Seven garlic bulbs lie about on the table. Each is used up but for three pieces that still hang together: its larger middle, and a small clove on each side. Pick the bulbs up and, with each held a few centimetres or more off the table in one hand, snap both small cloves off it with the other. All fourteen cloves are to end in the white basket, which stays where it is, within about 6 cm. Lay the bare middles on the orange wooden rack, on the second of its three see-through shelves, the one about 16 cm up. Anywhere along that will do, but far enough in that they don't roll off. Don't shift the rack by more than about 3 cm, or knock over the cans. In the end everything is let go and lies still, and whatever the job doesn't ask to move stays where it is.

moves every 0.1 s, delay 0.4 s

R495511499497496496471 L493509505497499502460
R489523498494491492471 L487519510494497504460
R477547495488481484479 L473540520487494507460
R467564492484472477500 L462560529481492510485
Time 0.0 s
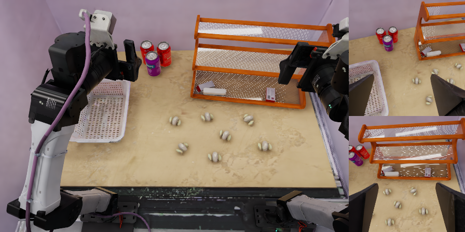C560 R568620356503524597599514493089 L457625370532529590595495469089

R460576490482465474500 L456573535476492511490
R457579489482461473500 L455578535474494511500
R456580489483458475500 L456575533474496510500
R455578489484456477500 L455573532475496508500
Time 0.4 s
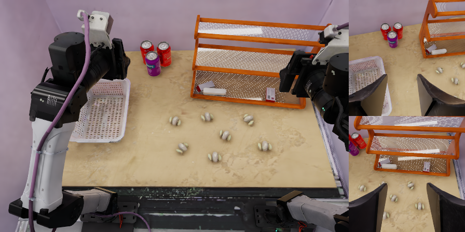C560 R565629356498532595600505501060 L452630373525535590597496475042

R454576489485455481500 L455572531475496506500
R453573490487454485500 L455573531475496505500
R451574492488453488500 L455572530474496503500
R450576493488453491500 L454567531475496502500
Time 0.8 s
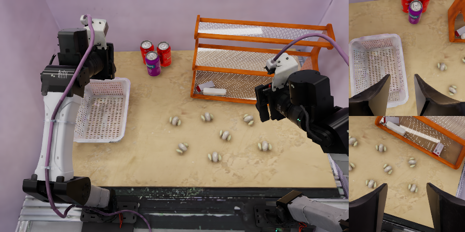C560 R554657352478557579592485537060 L436653385510560579599500487037

R448575493488453495500 L454559532478496500500
R447574493489453498500 L454555530479495499500
R449572493489455502500 L464543521483497499500
R451571492490457505500 L474531512486498498500
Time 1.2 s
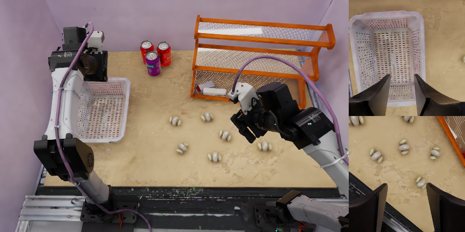C560 R543684347462577551566483574060 L421679395501581559600502495037

R460558495494466507500 L487513500491500499500
R468546496497475508500 L495498496496501499500
R477524499501484508500 L498492494
R483510501502490508500 L498492495
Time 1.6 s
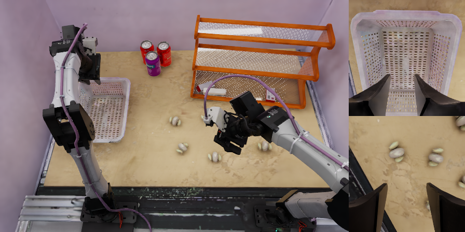C560 R532710343454587518530497595060 L408699407499592540600501501037

R487501501502493506500 L498492497
R490500498501495505500 L498492498
R493501496499496503500 L498493499
R494502495499496503500 L499497499
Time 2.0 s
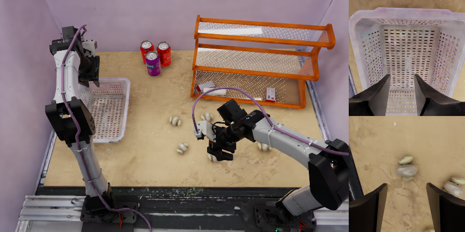C560 R525725342449586502509503600060 L406702407499594535600500502037

R495501495498496502500
R495501495498496502500 L502501500
R496501495498497502500
R497501496
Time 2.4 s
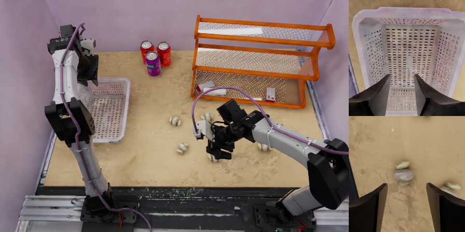C560 R524725343447585503507501600060 L405700406499594535600500501037

R498500498
hold
hold
hold
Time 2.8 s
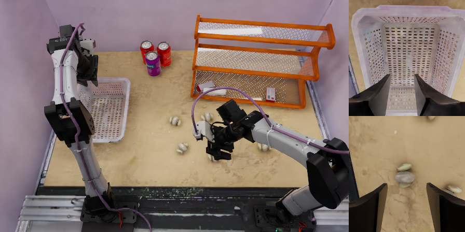C560 R523725342445584501505502600060 L405700406500594535600500501037

hold
hold
hold
hold
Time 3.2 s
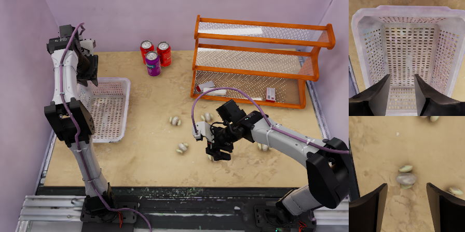C560 R522725342445583500504503600060 L405700406500594535600500501037

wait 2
R501506500
R501511500
R501524499
R501532499501499500500
R500534501
R498530504503499501500
R496518507504499502500
R495509508504499503500
R495502507504499502500
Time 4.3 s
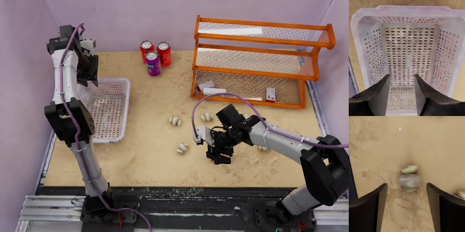C560 R524733340446584497503505600060 L405700406500594535600500501037

R496499506503500502500
R498500503
R499500502
hold
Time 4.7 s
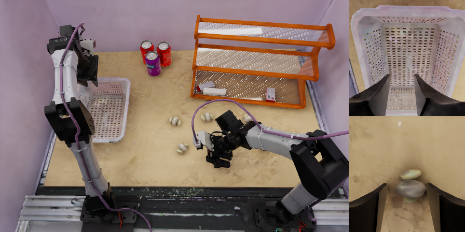C560 R524739340446584498503505600060 L405700406500594535600500501037

hold
R500500500500500500460
R500500500500500500460
R501500500500500500460
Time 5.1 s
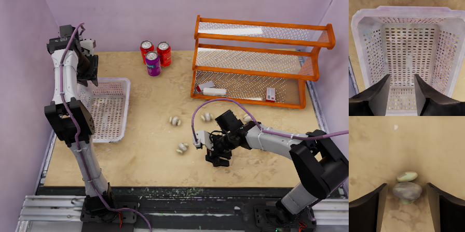C560 R523739341445584499503503600060 L405700406500594535600500501037

R500500500500500500460
R500500500500500500460
R500500500500500500460
hold
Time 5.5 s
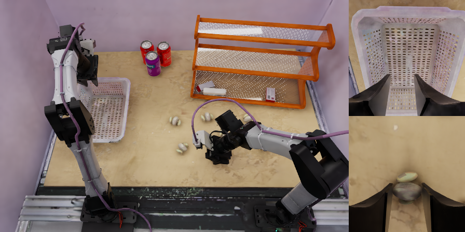C560 R523739341445584499503503600042 L405700406500594535600500501037

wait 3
R500492500 L512499496500504498500
R500485500 L524498493501508495500
R497468507505501502490 L550497484502517489500
R493451513510502504490 L575492475504525483500
R479436534525507512490 L593482471507532479500
R469430553537511519490 L600474472510534477500
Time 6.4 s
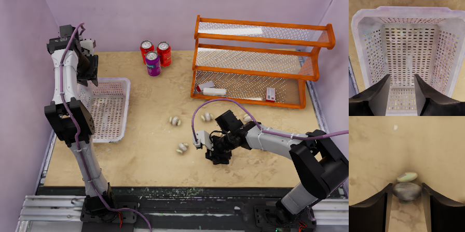C560 R523739341445584499503503600042 L406700406501594535600499501037

R462431567545516526490 L600475473510535475500
R460434576548520532490 L599482470507535474500
R459434579547523537490 L598486468505535473500
R457425582548523542490 L598486466504535473500
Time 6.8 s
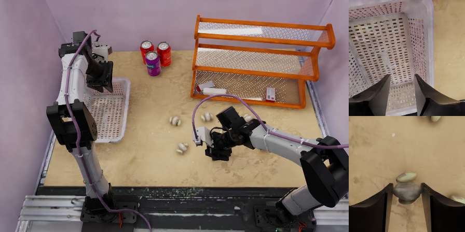C560 R520730344441580508503493600042 L425702400521593532597485481037

R464428571540520539490 L598484464504534472500
R473433558534517534490 L598481463504534471500
R485441539525513526490 L593482464503531472500
R493449524517509519490 L587483466502529473500
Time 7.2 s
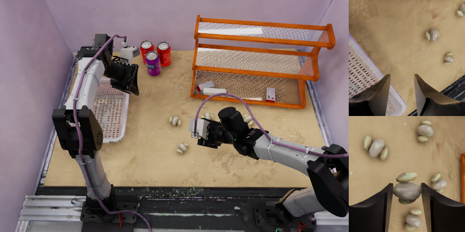C560 R510719360428555542520459589042 L453699393550583525581466452037

R498458515512507514490 L567492473500521480500
R500469510508505510490 L548502480498515485500
R502476509506505508490 L526507488497508491500
R502480508504505506490 L513509491496504494500
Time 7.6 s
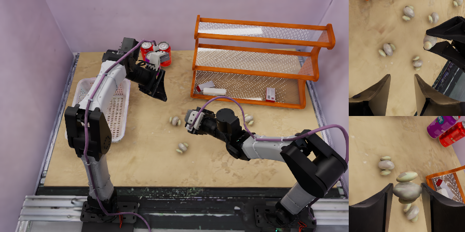C560 R501710374424525560540445574042 L482695385573568508553452430037

R502484506503504505490 L506507492495502496500
R502488505502503504490 L505505491495502497500
R501490503502502503490 L504504490495502497500
R500492502 L504505490495502498500
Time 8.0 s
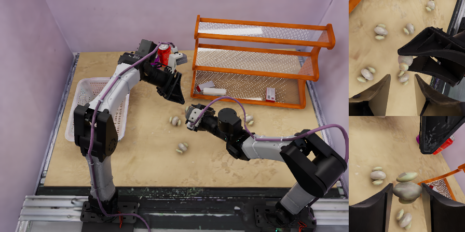C560 R501705376424516563545444569042 L496694381581558499536449422037

R500495501 L503505491495502498500
R499496500 L503503493497502499500
R499497500 L502501495
R499497500 L501502496
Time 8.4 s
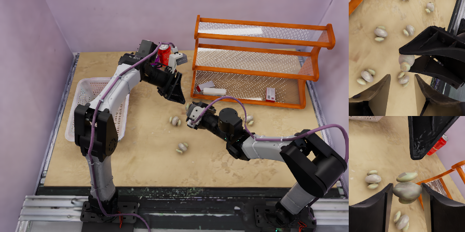C560 R501703377425512565549444567042 L496694381582557498535448422037

R499497500 L500502498
R499497500 L499502499
R499497500
R499497500
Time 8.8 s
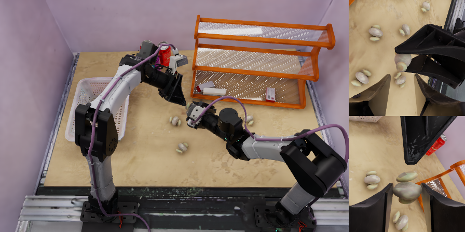C560 R501702377426512566550444566042 L497695380583556496533445423037

R499497500
R499498500
hold
hold
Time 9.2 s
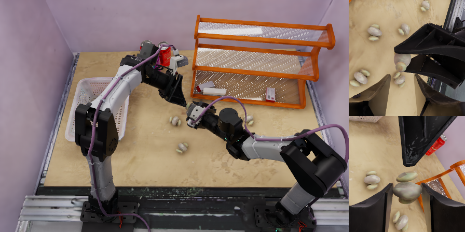C560 R501702377426512566550444566042 L498695379583556495533444424037

hold
hold
hold
L503502501
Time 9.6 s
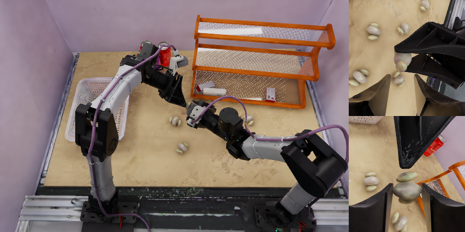C560 R501701378426511566550444566042 L497695379583556494533444424037

L506504501
L511508501
L514511501
L512512502
L509511503
L504507505500497501500
L501505506500497501500
L500504505500497501500
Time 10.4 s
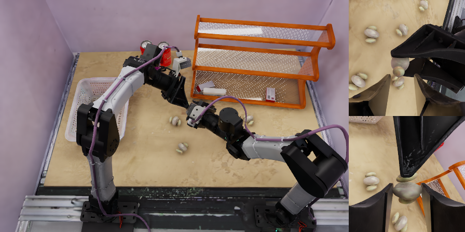C560 R501701378426511566550444566042 L500696378583555493531445423037

L500505504500497501500
L500504504500497501500
L499504504500497501500
L499502503
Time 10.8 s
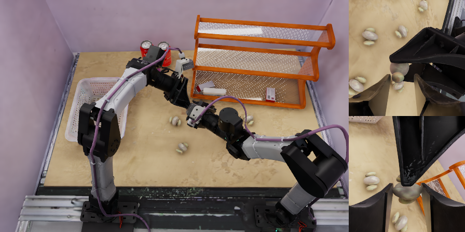C560 R501701378426511566550444566042 L502698378583555493530444423037

L499501503
hold
hold
hold
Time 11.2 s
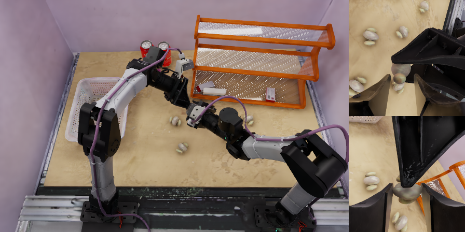C560 R501701378426511566550444566042 L502698378583555494531444423037

hold
hold
hold
L500498499
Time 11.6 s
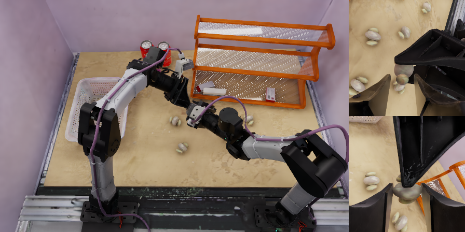C560 R501701378426511566550444566042 L502699379583556495533444424037

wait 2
L500498499500500500463
L500498499500500500463
L500498499500500500477
L499498500501500500483
L500498500500500500483
L500498500500500500483
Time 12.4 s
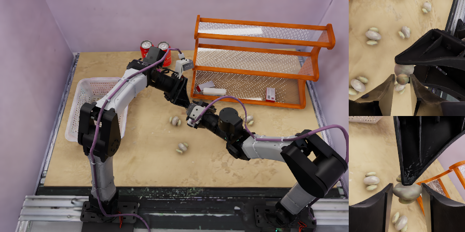C560 R501701378426511566550444566042 L502699379583556495533444424021

L496496500
L492493501
L483488502
L475482503
L462472507
R504502502 L452466511
R508510502498502498490 L438468516502497502490
R513523502494504495490 L425477521501493506490
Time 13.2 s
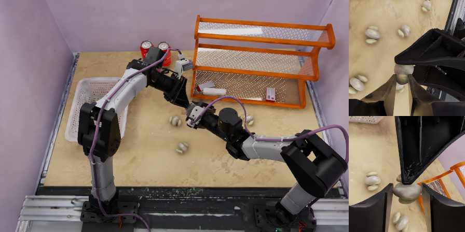C560 R500701377425511565549444567042 L501699378582556494533443425018

R518538503483507497490 L406498530501482516490
R515532502477508504490 L402516530498476523490
R509518501470509517490 L412532521495474528490
R505508501464510527490 L417533519495472530490
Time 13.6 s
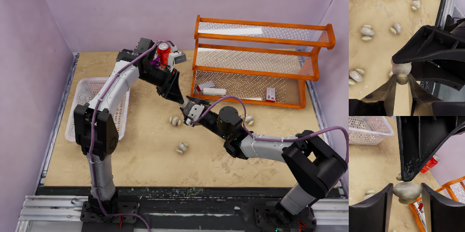C560 R496693376421501562550443565042 L493688379584554493529444423018

R503501502460511534490 L412533522496466530490
R502495502458513538490 L405529527498461531490
R499489503459514541490 L402525531501458530490
R498486503459515543490 L402523533503457530490
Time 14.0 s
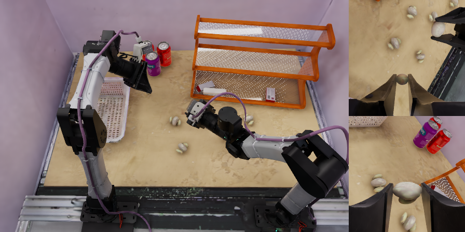C560 R500702377426514566556458571042 L464690389571569513558453433018

R498486503460515544490 L407528532503458528490
R498487504460516544490 L410531531504459526490
R498486504461517544490 L426548527504469520490
R497486504462517545490 L441567523503478514490
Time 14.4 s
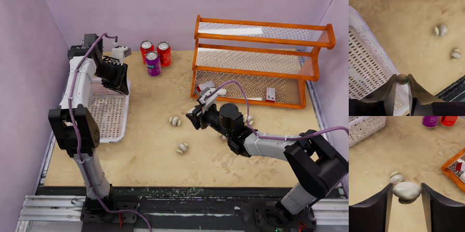C560 R503706377431520570572506569042 L438700395541587529587472460018

R498485505463518545490 L457579519502487508490
R498486505464519546490 L468581519503492505490
R499489505464519546490 L477564519504495503490
R500492505464519546490 L483546518505497503490
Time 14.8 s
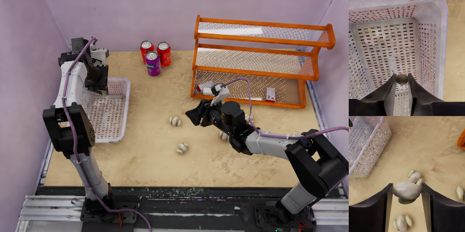C560 R504706378436524573571556543042 L416709401509592539599494491018

R502497504464520545490 L487525517506498503519
R503501504464520545490 L490515514505498503519
R503503503470517538490 L492505509502498502518
R501504502476514531490 L494499505
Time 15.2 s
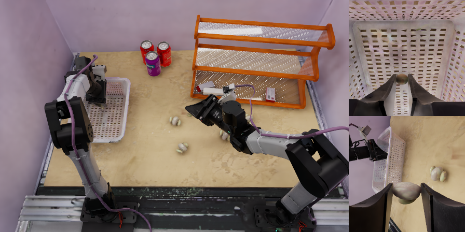C560 R503704379441525576546588507042 L409731402503593537600498499018

R500504502485509521490 L500474501
R499504501491505513490 L505449500
R497504499495502507490 L512425499502499501500
R497504498498501504490 L519410497506499502500
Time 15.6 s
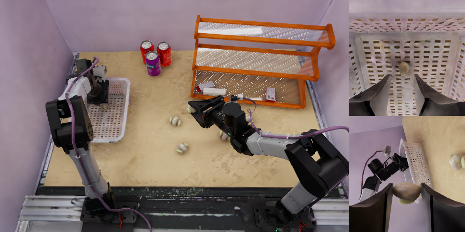C560 R505703380446528579509596472042 L408734405502591541600499499035

R496505498499500503490 L540422484515503501500
R496505498 L556441474522507501500
R496504498 L571465466530510498500
R496502498 L578476472537512495500
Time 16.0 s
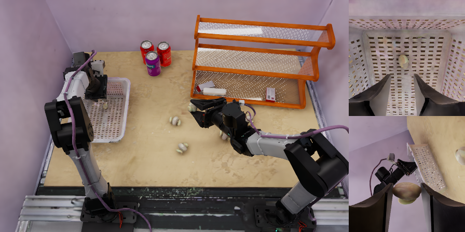C560 R506703381448529580495593463042 L409723405501591541600499500036

R497498498 L579478484544513491500
R498498499 L580472493547513487500
L582466496548514482500
L584461495547515479500
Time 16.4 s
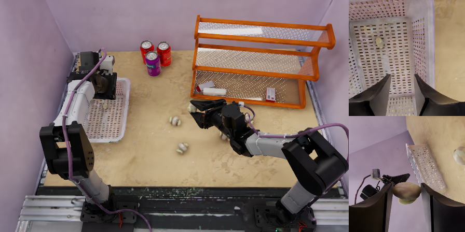C560 R506704381448530580494592462042 L427706392506583556599500489036

L585460492538516479500
L586460488530517480500
L585460486520517483500
L582467481512517487500
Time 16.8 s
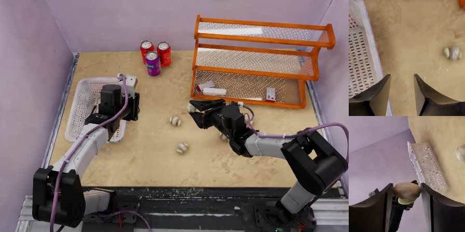C560 R505703380447528580493593463042 L452707380526557578596496471036

L569479490506513491500
L558489502503509494500
L542491522503503495500
L534487532505499494500
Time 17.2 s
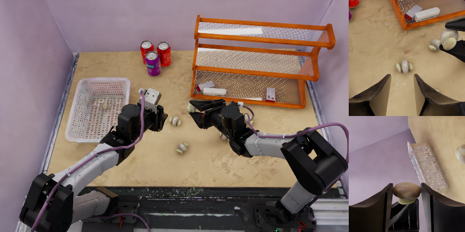C560 R505704380447528580493592463042 L480701371553532579584491447036

L525484532506497494500
L520482527506497494500
L514480520506498494500
L511479516506498494500
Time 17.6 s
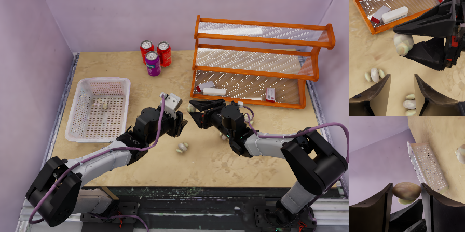C560 R505704380447528580493592463042 L496703368563533570577488437036

L509480514506498494500
L509482513505498495500
L508483513505498495500
L508484512504498496500
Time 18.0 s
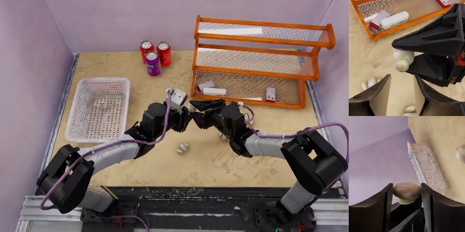C560 R505704380447528580493592463042 L500704372563532571577488437036

L507486510504498496500
L505489507503499497500
L502494503
hold
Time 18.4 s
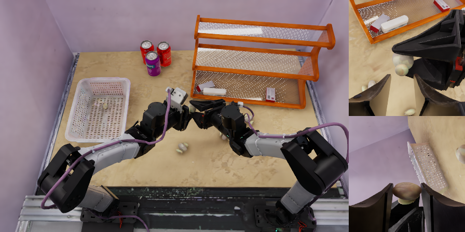C560 R505704381447528580493592463042 L501702373563530572577488437036

L499502500
L499502500
L499502500
L499502500
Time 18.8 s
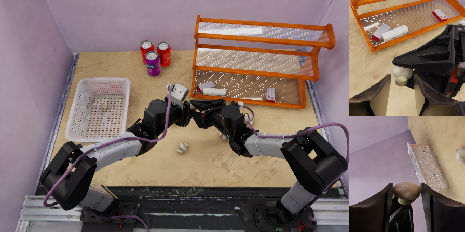C560 R505704381448528580493593463042 L503699376563525573577487438036

L499502500
L499502500
L499502500
L499502500
L499502499
L499502499500500501464
L500502499500500501464
L499502499500500501477
L500502499500500500483
L500502499500500500483
L500502499500500500483
